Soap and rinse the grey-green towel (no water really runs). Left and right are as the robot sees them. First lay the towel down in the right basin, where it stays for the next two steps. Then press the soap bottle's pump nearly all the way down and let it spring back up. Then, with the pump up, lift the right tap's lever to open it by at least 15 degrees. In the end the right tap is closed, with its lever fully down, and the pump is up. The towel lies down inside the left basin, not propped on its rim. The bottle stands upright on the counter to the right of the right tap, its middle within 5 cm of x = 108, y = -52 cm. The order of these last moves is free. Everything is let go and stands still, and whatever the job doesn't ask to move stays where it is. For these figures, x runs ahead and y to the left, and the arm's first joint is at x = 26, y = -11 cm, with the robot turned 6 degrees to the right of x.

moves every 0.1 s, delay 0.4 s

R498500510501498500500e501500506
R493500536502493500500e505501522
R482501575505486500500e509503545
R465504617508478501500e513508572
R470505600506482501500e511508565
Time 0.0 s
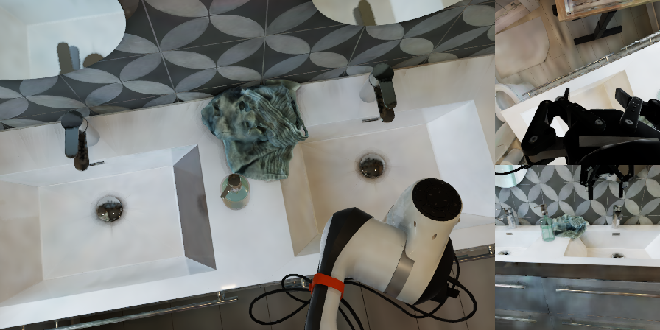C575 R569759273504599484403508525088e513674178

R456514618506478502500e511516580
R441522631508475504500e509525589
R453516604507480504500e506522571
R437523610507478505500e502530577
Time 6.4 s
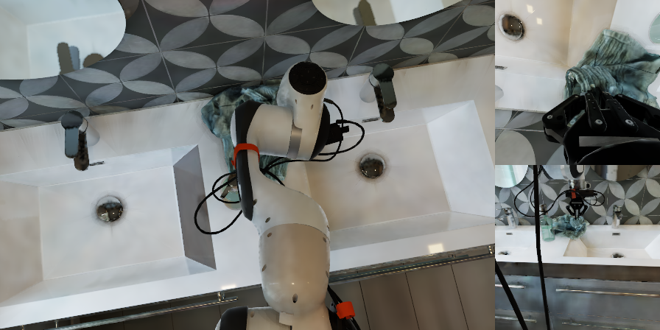C575 R521796354495600506405497468012e515697235

R498503497
R498503497
R498503497
R503489497500499499490
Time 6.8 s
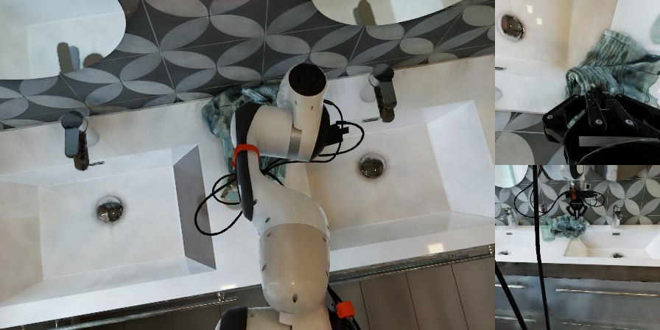C575 R521796354495600506405497468012e515697235

R509476496501499498490
R520468493502498498490
R530461491502498498490
R541462486501498498490
R547465481500497498490
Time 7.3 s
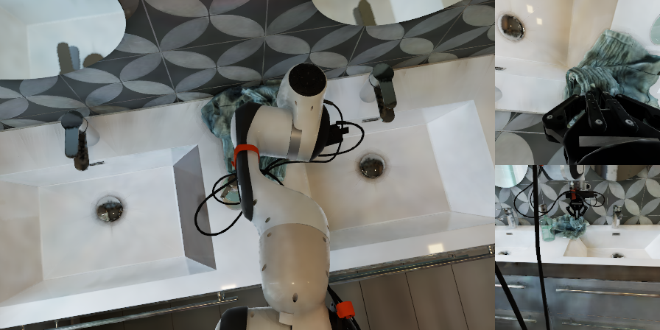C575 R521796354495600506405498467012e515696234

R547471474500494498490
R545476468500491499490
R537480464500489499490
R529482464500489500490
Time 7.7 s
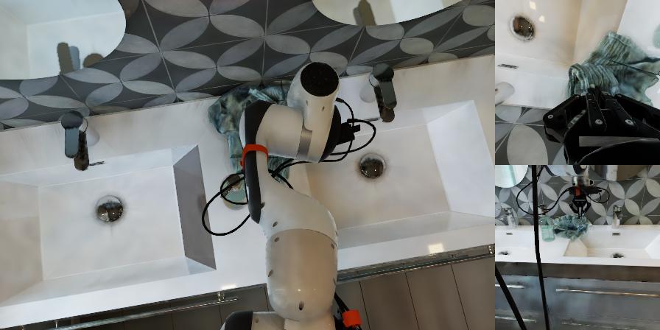C575 R528791353496600508406499466010e516695232

R522483467500489500490
R514482476501492500490
R511483480502494499490
R510483483502495499490
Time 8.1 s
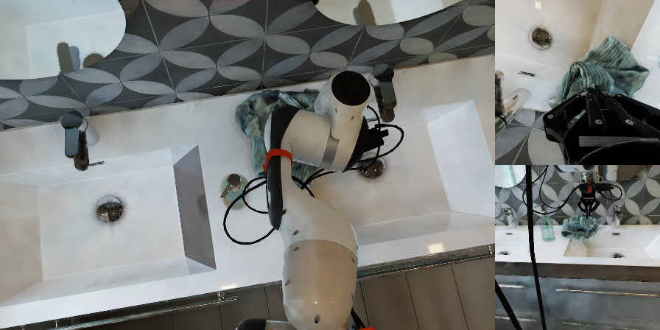C575 R541789346496600507409499458010e520692228

R510484485502495499490
R511483486502495499490
R511483488502496499490
R511483489503496499490
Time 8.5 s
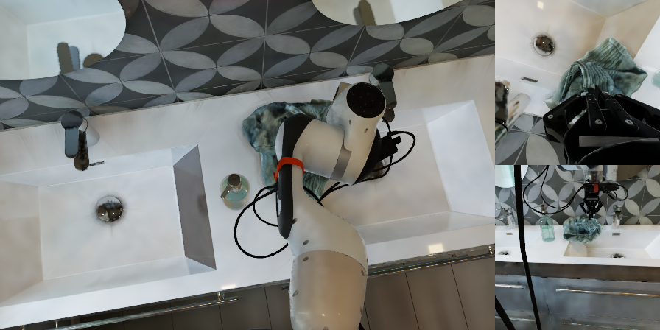C575 R545789340495600506413498451010e521689225

R510483489503497499490
R510484489503497500491
R509483492502498500491
R507483494
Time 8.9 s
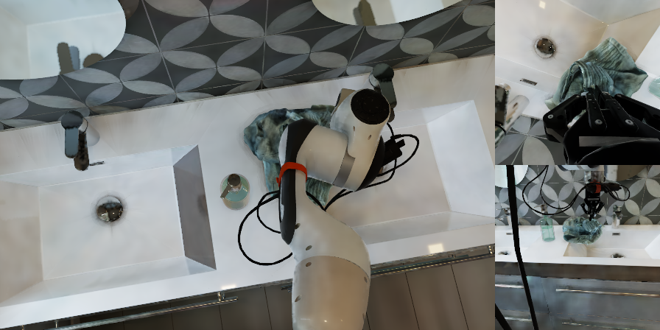C575 R547789337495600505416498446010e521688223

R506483497
R505483497
R505482498
R505482498
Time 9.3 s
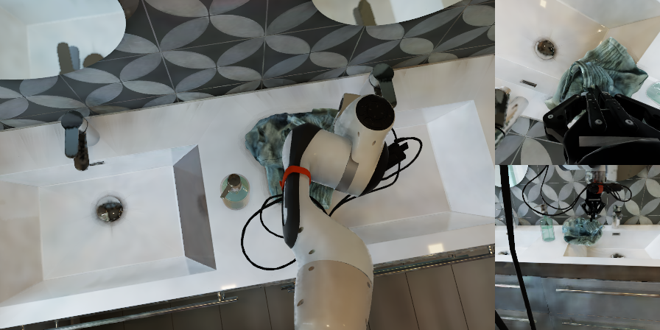C575 R548790334494600505417498444009e521687221

R504484498
R502488497
R500494497
R498499498
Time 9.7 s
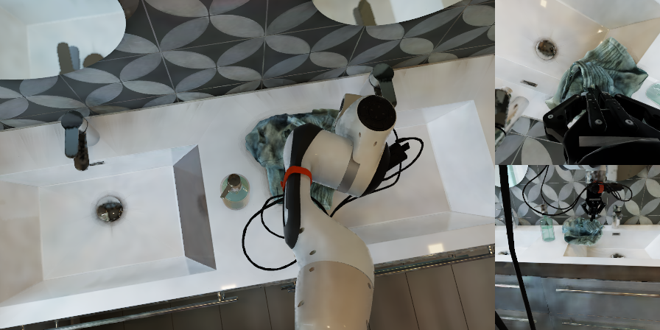C575 R549789334494600506417499444009e521687221

R498502499
R498503500
R498502500
R499502501
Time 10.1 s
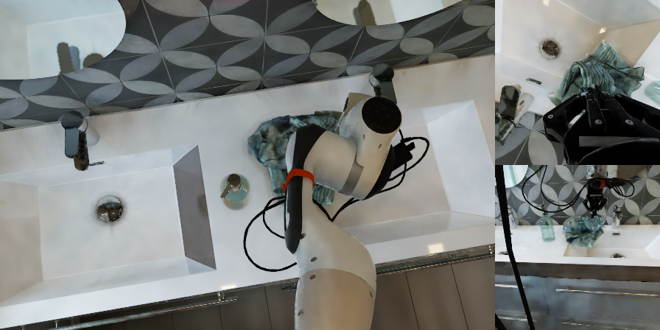C575 R550785334495600508417500444009e521685218

R499501502
R500501502
R500501502
R501501502
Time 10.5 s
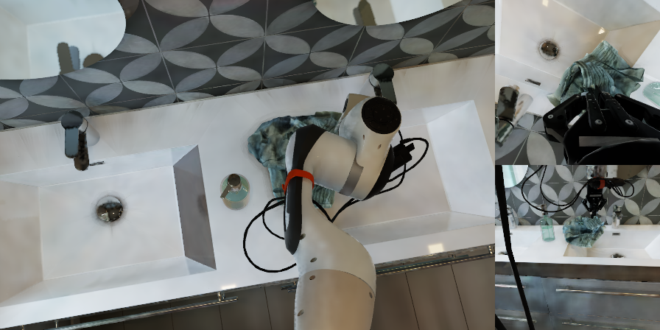C575 R550785333495600507417500444009e521685218

R501501502
R511511498500501500491
R522520495500503500491
R532529492500504499491
R538534491501504499491
R541534494502504499491
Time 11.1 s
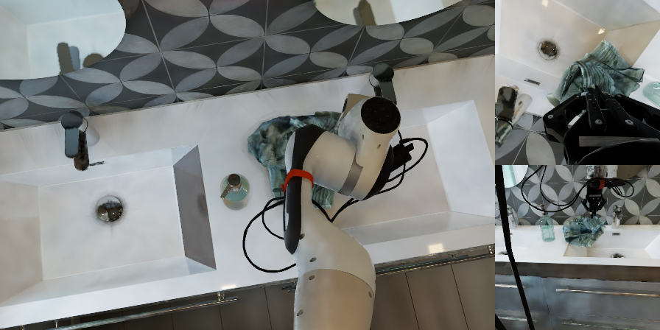C575 R550785333495600507417499444009e521685219

R542533496503504499491
R543530500503504499491
R543529502503504499491
R544526506502504499491
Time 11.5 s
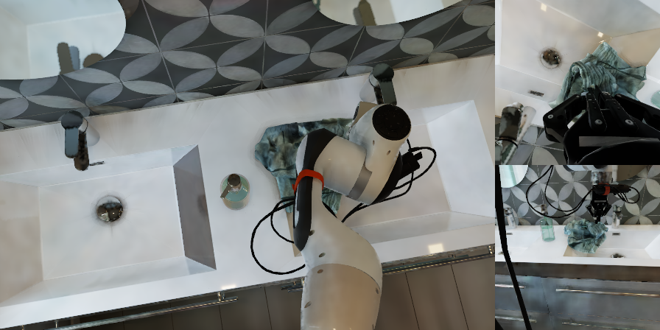C575 R557792330495600505415498447009e523687221

R546524510502504499491
R548523512502504499491
R549523512503503499491
R550525509503504500491
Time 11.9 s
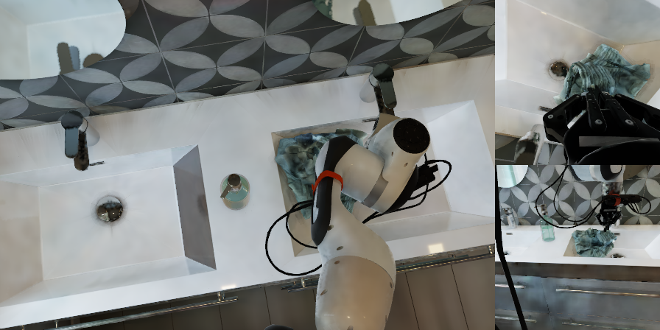C575 R569802328495600505413499451009e527690224

R550525506503504500491
R547524504503504499491
R542521503503503499491
R536517503502502499491
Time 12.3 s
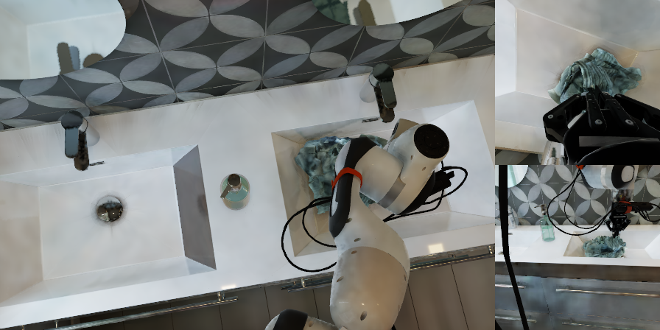C575 R581809328496600505411498455009e532695228

R526511504
R525509504502501498491
R523508503
R523508502
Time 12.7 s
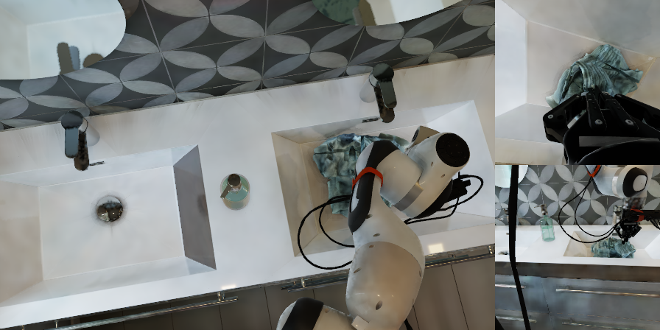C575 R593816326495600506409498459009e537700231

R524508501
R524508501502500498491
R524508500
R523508500
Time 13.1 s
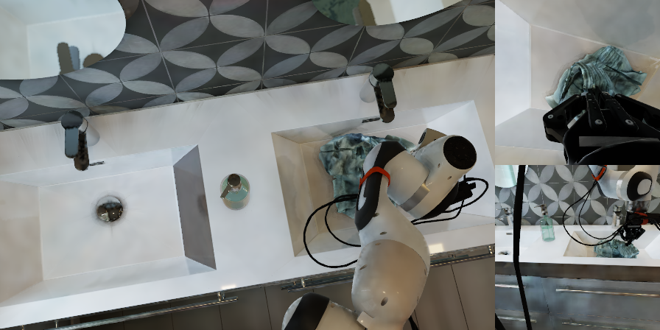C575 R596818326495600506408498461009e539702233

R523508500502500498491
R521506501502500497491
R519505502502500497491
R517503502502499497491
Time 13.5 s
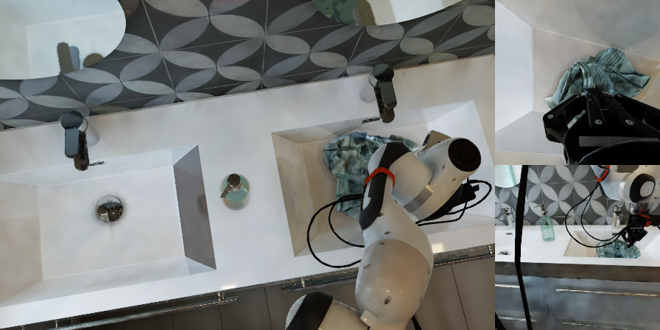C575 R599820326495600506408497462009e540703233

R516502503502499497491
R516502503502499497491
R516502503502499497491
R514502503
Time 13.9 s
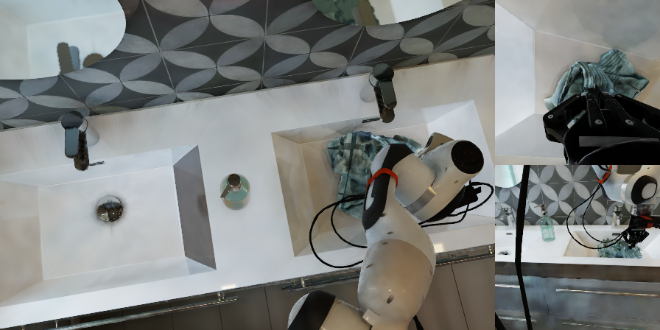C575 R600821325494600506407497463009e541704234

R511502503
R507501502
R504500502
hold
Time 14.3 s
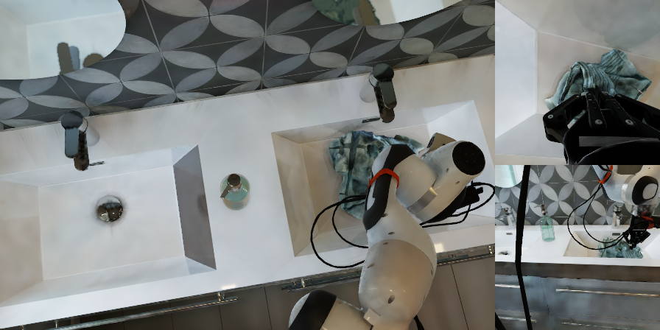C575 R602821325495600507407498463010e542704234

hold
R497500499
R496500499
R496500499
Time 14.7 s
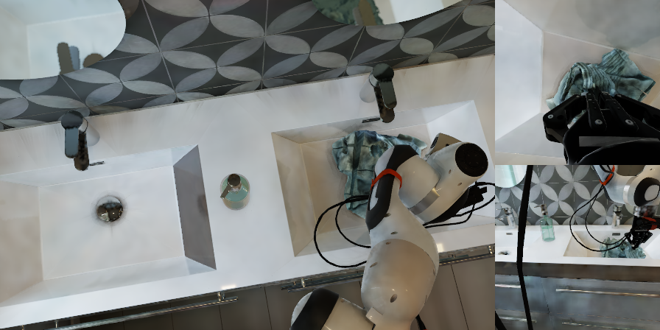C575 R605822326497600509408500462010e542705234

R496500499
R496500499
R496500499
R496500499
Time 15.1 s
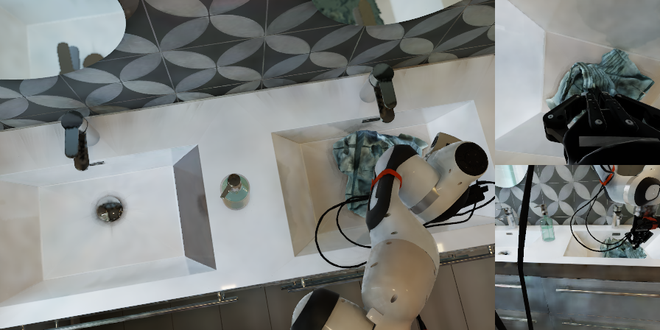C575 R605822326498600508408501461010e543705234

R496500499
R496500499
R497500498
R497500498
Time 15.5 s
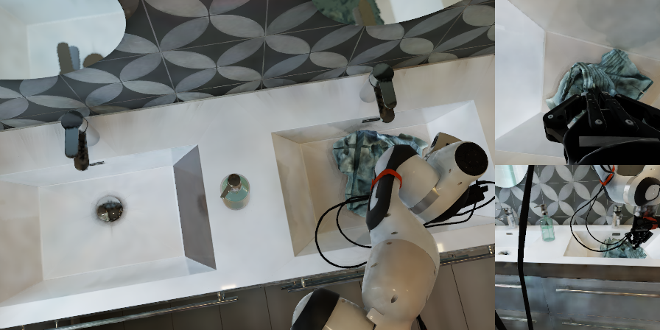C575 R605822326498600508408501461009e543705234

R497500498
R497500498
R497500498
R498499498
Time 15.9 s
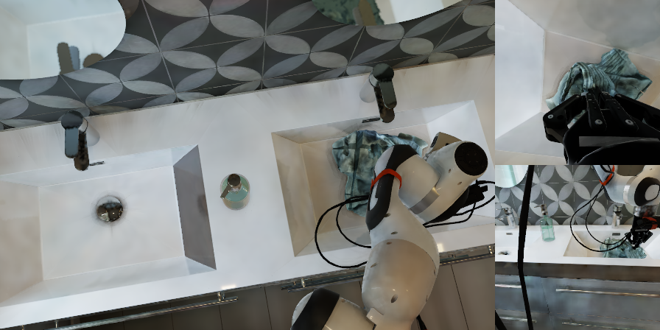C575 R605822326498600508408501461009e543705234

R498499498
R498499499500501501527
R498499499500501501527
R498499499500500501526
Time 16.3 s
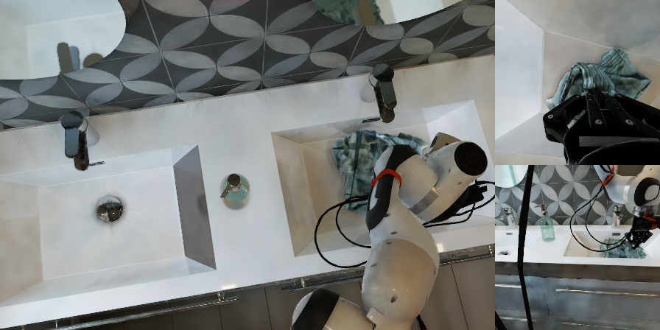C575 R605822326497600508408501461009e543705234

R499498499500500501517
R499497500500500501507
R499497500
R499498501
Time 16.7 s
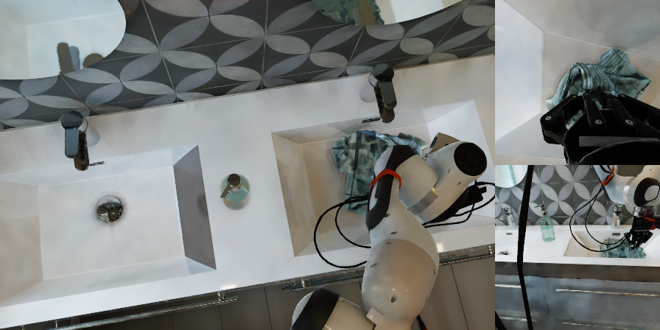C575 R605822326497600508407500462024e543705234

hold
hold
hold
hold
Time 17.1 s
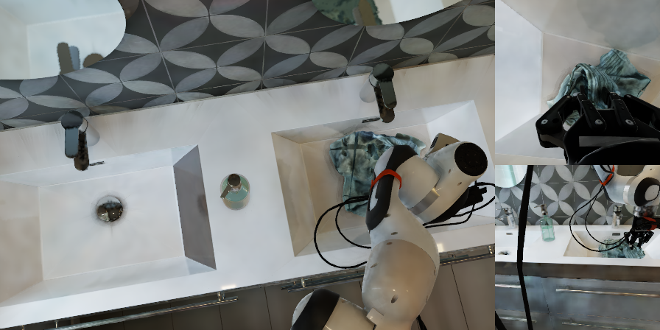C575 R605822325497600508407500462036e543705234

hold
R500486501
R499471501
R498457501
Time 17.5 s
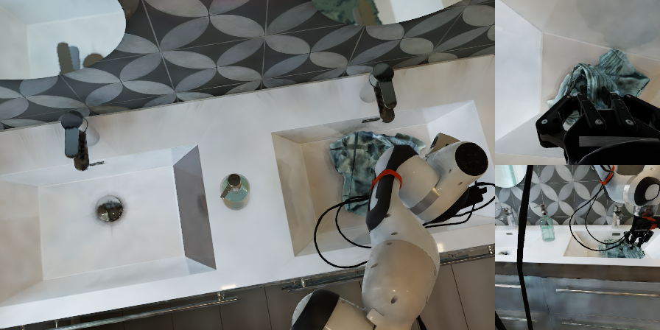C575 R604822325497600508407500462036e543705234

R499448500
R496447499
R493449497
R487454496500501498500
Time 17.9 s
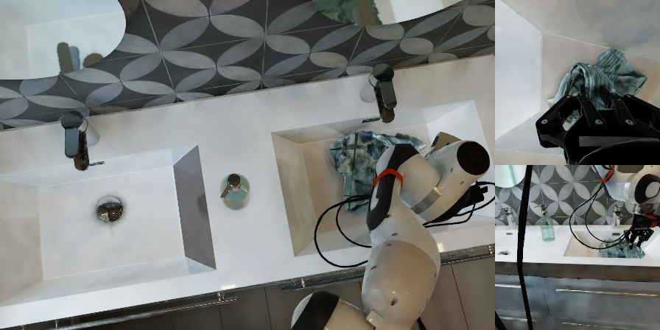C575 R604818326496600508407499462036e542704233

R482458495501502498500
R474463493503503498500
R468467490504503499500
R463470487505503500500
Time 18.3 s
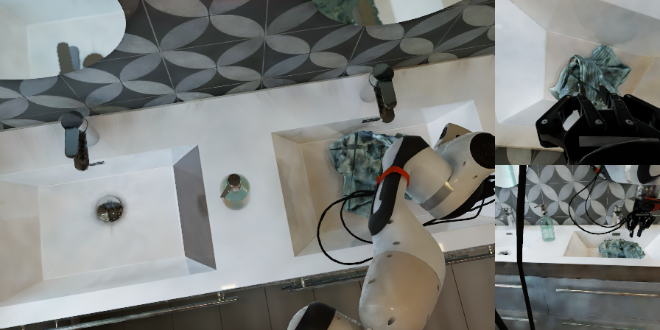C575 R602802326494599509408498462036e539698228

R460472487506504500500
R460473488507505499500
R460474489507505499500
R460474489508505499500
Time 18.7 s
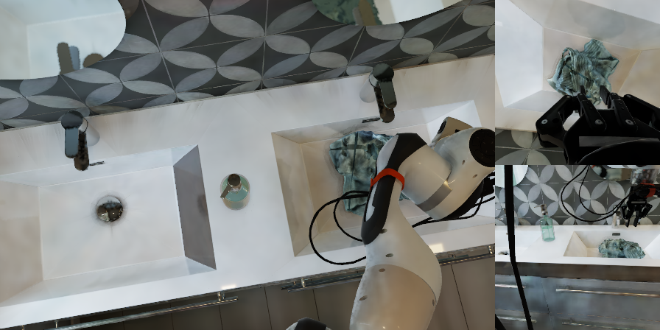C575 R595790326494599512407499463036e534691222

R460474490508505499500
R461474490508505499500
R461474490508505500500
R461473490509505500500
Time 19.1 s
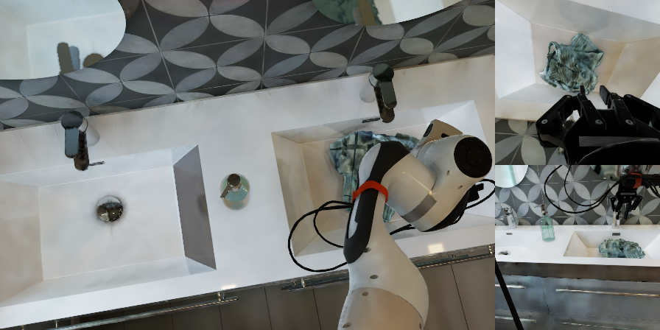C575 R582782323492598517406499465036e528684213

R462473490509505500500
R463473490509505499500
R462473491509505499500
R461474492509505500500
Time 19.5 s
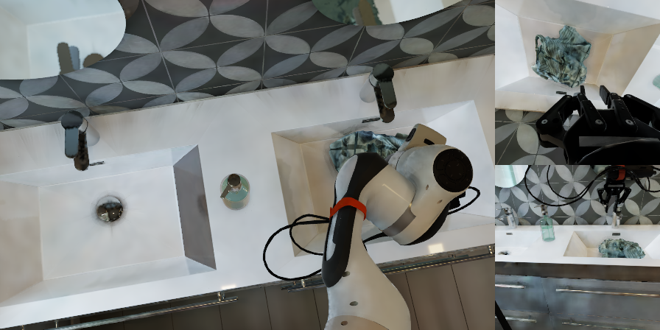C575 R570773321491597524405499468036e522679204

R460475492509505500500
R460477493509506500500
R460479493509506500500
R459481494509506500500
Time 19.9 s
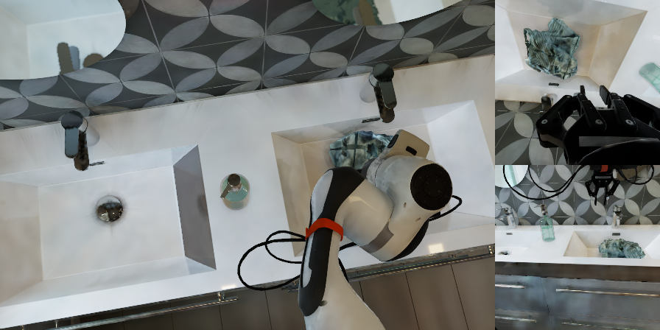C575 R558765319491595530405500470036e516675193

R458483494509505501500
R457485494509505501500
R457487495509505501500
R456489495510506501500
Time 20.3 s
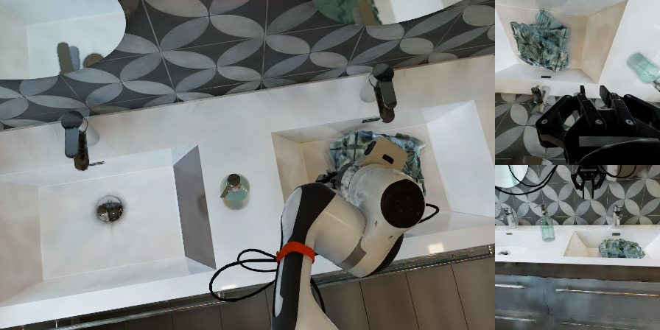C575 R545758317490593537404501473036e510674183

R456490496510506501500
R455493496510505501500
R456494496509505501500
R456495497509505501500
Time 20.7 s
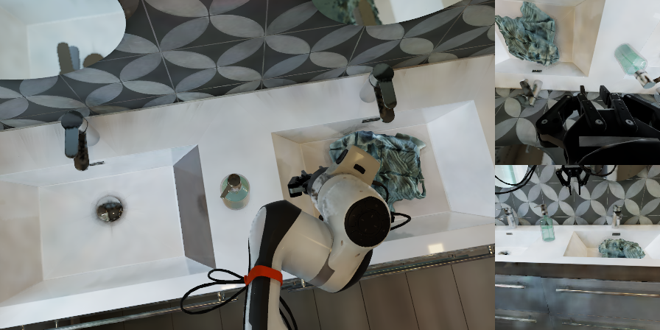C575 R531754315490590543403500476036e506674175

R456496498509505501500
R458496498509505501500
R463496499509504502500
R469496499508504502500
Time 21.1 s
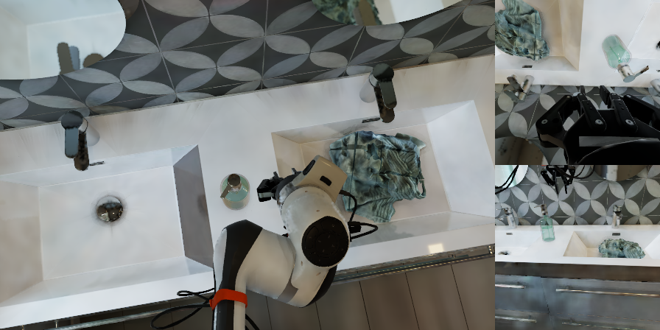C575 R516753314490587549402501480036e503675168

R482495500506503501500
R486495501506503501500
R488494502505503501500
R487494503505503501500
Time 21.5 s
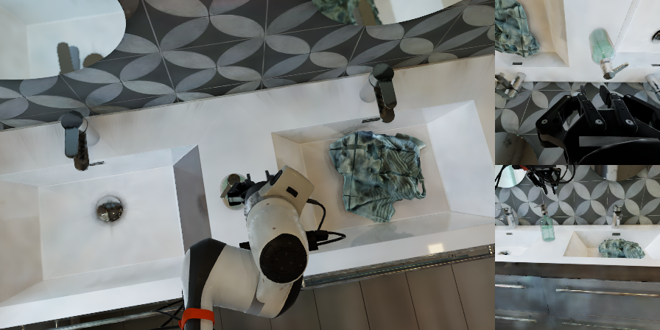C575 R503753313491584554402501482036e500676163

R487494503505502501500
R488494503505502501500
R489494502505502501500
R490494502505502501500
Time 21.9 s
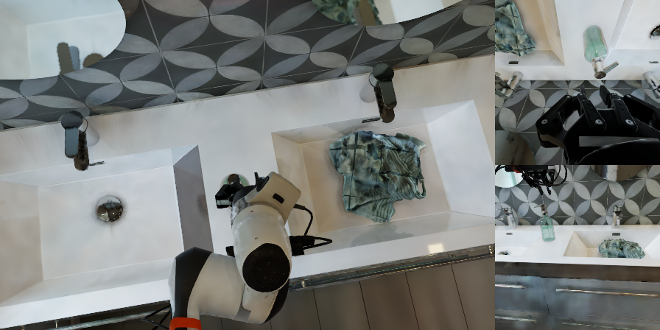C575 R498753312491582556401501484036e499676161

R489494502505502501500
R492494502504502501500
R495494503504501501500
R498494503504501501500
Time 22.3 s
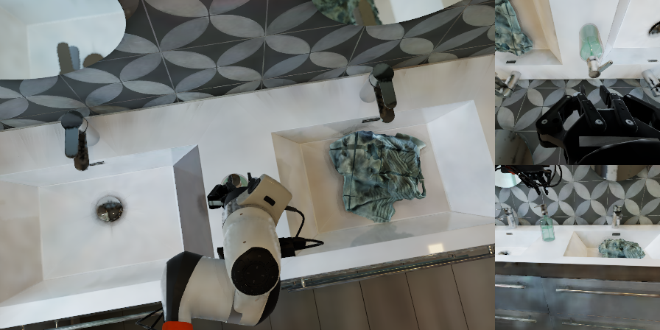C575 R494753312492581558401501485036e498677161

R499494504504501501500
R499494503504501501500
R498494503503501501500
R498495502
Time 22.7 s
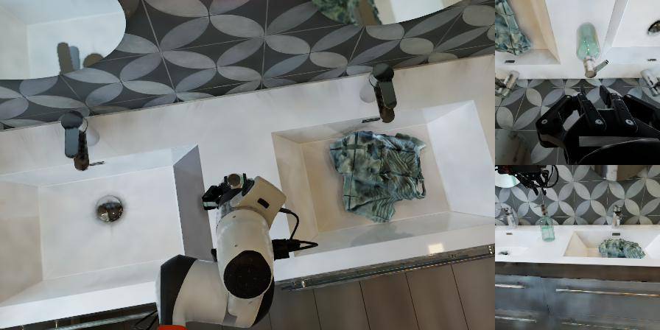C575 R492753311492581558401501486036e498677160

R499496501
R501497501
hold
hold
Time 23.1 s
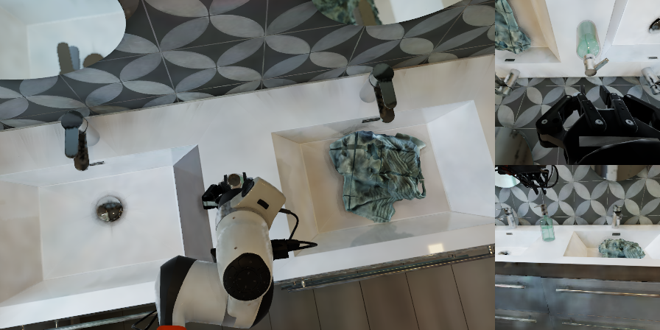C575 R492752312492580560401501486036e498677160

hold
hold
hold
hold
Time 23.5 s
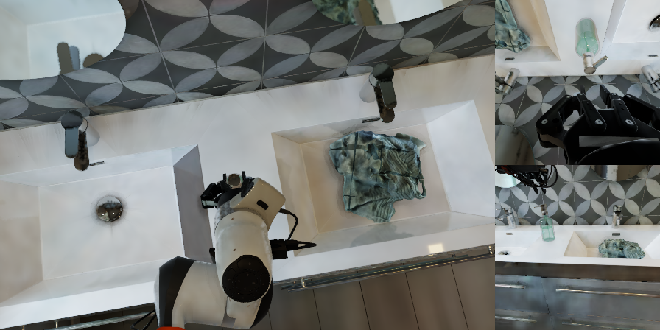C575 R492751312492579561401500487036e498677159

R499504501500500500464
R499508503500500500464
R499511504500500500467
R499513506500500500477
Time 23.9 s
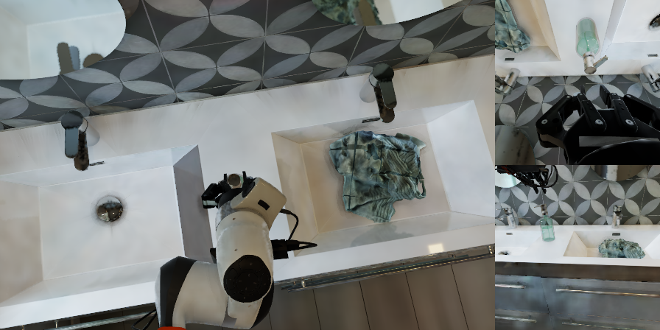C575 R492751312492579561401500487036e498677159

R498514508500499500487
R498514509
R497514509
R498514509
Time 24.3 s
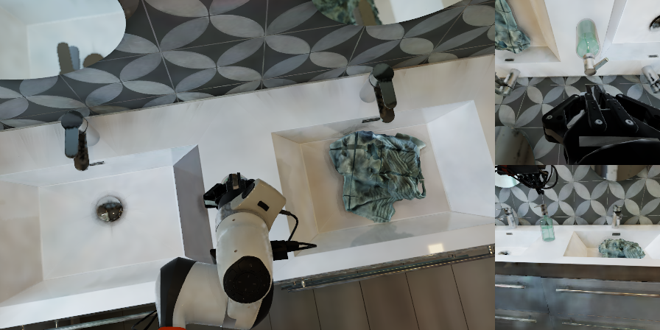C575 R492753312492579561401500487008e498677160

R498514509
R498514509
R498517507
R498520505
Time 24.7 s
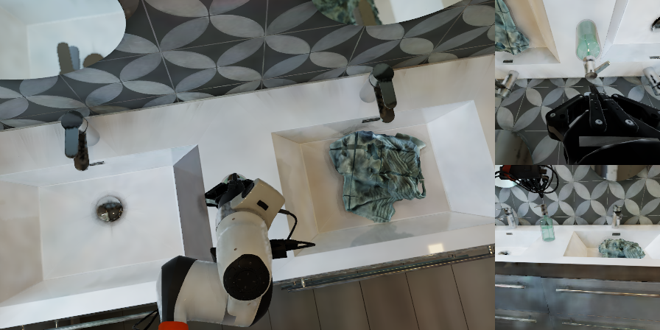C575 R492756313492579561401500487000e499676162

R498524501
R498528497
R498531496
R498538494
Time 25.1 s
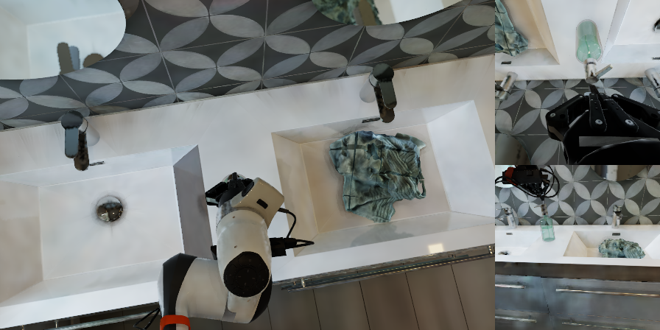C575 R492760314492579561401500487000e500676165

R498548489497498499500
R498558485495498499500
R498566481493498499500
R498571477492498499500
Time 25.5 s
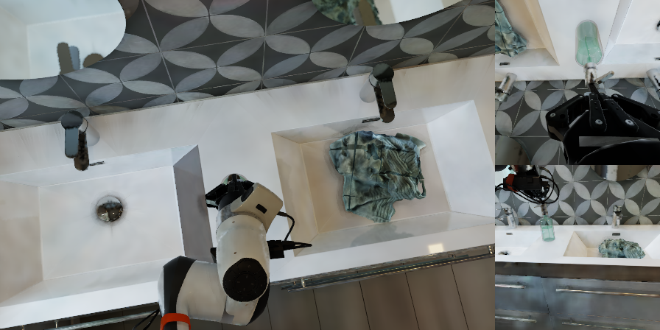C575 R491763314492576564401500488000e501675167

R498566477490497499500
R498566477488497499500
R498566478486497499500
R498566478485497499500
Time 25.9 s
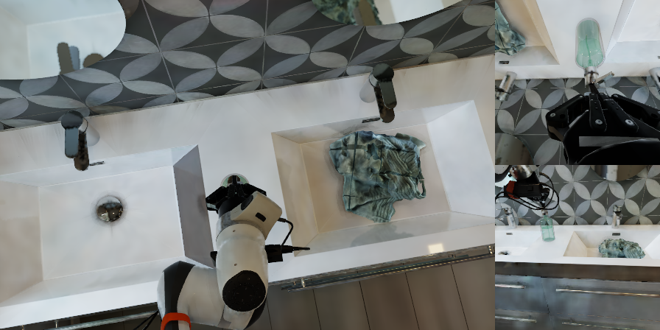C575 R491766314493572569401500489000e502675169

R498566478485497498500
R498566478485497498500
R498566478485497498500
R498566478485497498500
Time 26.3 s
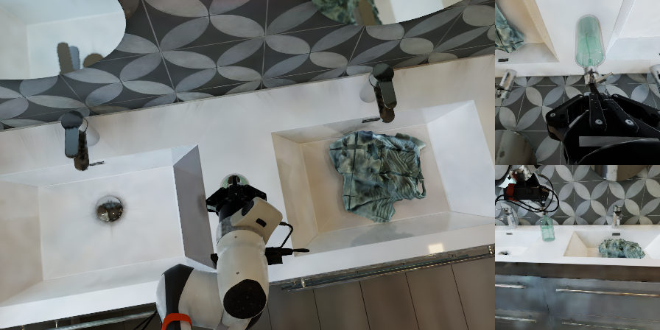C575 R491766314492570571401500489000e504674170

R498553483485497498500
R499539489485497498500
R499525493485497498500
R499511496485497499500
R499496501487498499500
R499484506490499499500
R500477505492499499500
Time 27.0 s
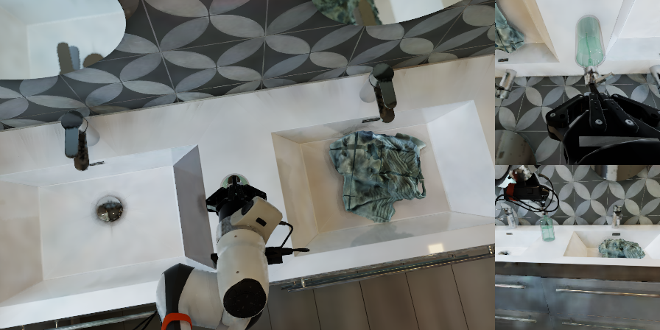C575 R491766314492571570401500488000e504675170

R501468505494500499500
R515474509497500499500
R528484513
R541497516499500499500
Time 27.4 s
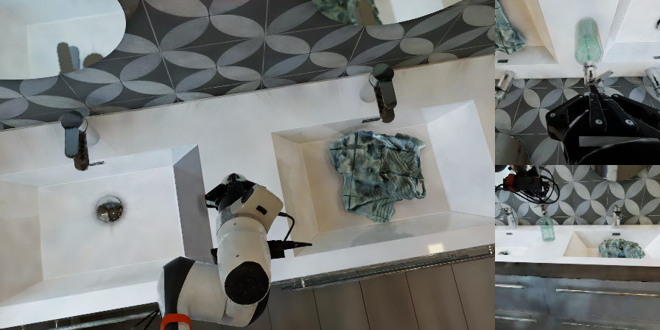C575 R491762314491576564401500486000e501675167

R535503515
R536506519
R535506522500497499500
R539506526
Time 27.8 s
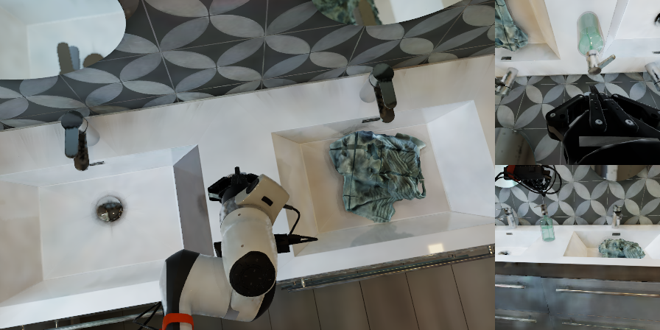C575 R495755316491577563401499487000e501675165

R529505523
R531505525501498500500
R532505526
R538506528503498500500
